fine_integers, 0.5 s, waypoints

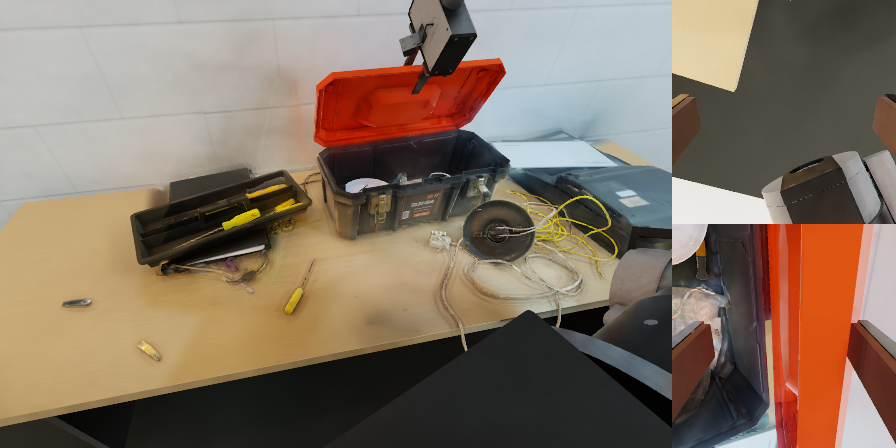R 638 -511 324, 51 -14 -85, 82 -22 53, 55. L 493 462 278, 0 1 -100, -100 0 0, 74. Base. Head -30 42. Camera 121 -31 539, 64 -37 -67, -50 -87 0
63819,-51131,32407,21099,16112,4644,5528,49314,46189,27826,-22205,22111,171,7400,0,0,0,-5237,7319

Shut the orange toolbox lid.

61322,-50486,31188,20932,16021,4707,5424,49310,46187,27817,-22199,22113,173,7400,-1,1,2,-5234,7319
